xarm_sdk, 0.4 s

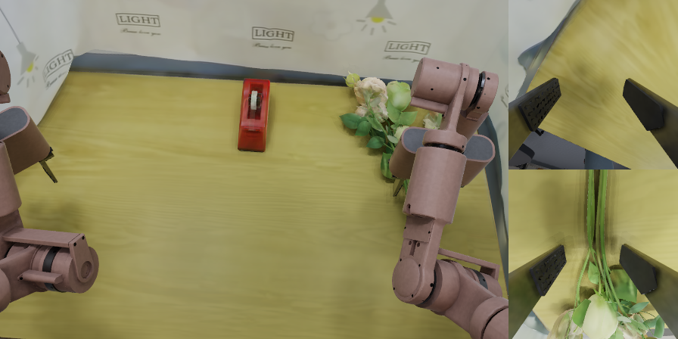R 504 -317 30, 0 0 -100, 7 100 0, 70. L 425 419 87, 1 1 -100, 65 -76 0, 82. Camera 66 -31 903, 47 4 -88, 8 -100 0
right.set_servo_cartesian([504.3, -317.1, 30.2, -180.0, 0.1, 176.2])
right.set_gripper_position(722)
left.set_servo_cartesian([424.7, 419.1, 87.0, -180.0, -0.5, 40.5])
left.set_gripper_position(848)

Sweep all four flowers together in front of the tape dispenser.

right.set_servo_cartesian([502.7, -314.1, 26.3, -180.0, 0.1, 176.7])
right.set_gripper_position(725)
left.set_servo_cartesian([424.8, 419.0, 87.1, -180.0, -0.5, 40.5])
left.set_gripper_position(840)
